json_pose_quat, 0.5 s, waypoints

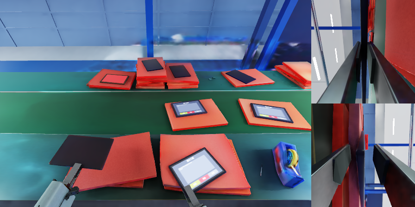R 382 -143 55, 94 35 0, 1 -1 100, 38. L 435 344 177, 99 -17 -1, -1 0 -100, 9. Base. Camera 117 1 807, 77 0 -64, 0 -100 -1
{"right": {"position": [0.382, -0.143, 0.055], "rotation": [0.400, 0.407, 0.580, 0.581], "gripper": 0.038}, "left": {"position": [0.435, 0.344, 0.177], "rotation": [0.454, -0.459, 0.541, -0.539], "gripper": 0.009}, "base": [0.000, 0.000, 0.000]}

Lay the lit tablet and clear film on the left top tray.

{"right": {"rotation": [0.403, 0.404, 0.582, 0.579], "gripper": 0.000}, "left": {"rotation": [0.453, -0.460, 0.541, -0.539], "gripper": 0.000}}
